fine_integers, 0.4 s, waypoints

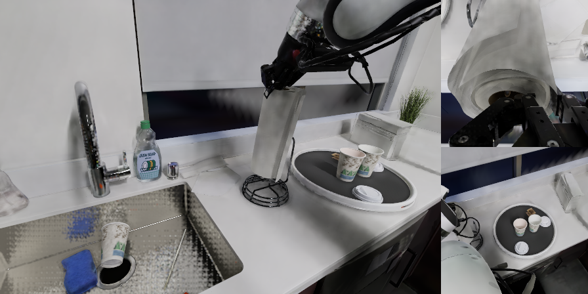R 643 191 352, 53 0 -85, -6 100 -3, 18. Camera 125 554 450, 85 -35 -40, -37 -93 5
64345,19051,35202,-887,25778,-206,1829

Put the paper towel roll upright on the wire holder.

64504,18335,33359,-699,25763,-301,36
